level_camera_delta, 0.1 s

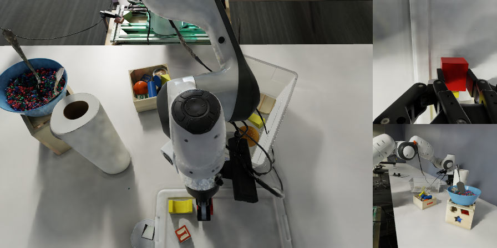R 36 615 108, 7 98 -20, -1 -20 -98, 33. Camera 670, -1 88 48, 100 1 0

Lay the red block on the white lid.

R512504495498499501467
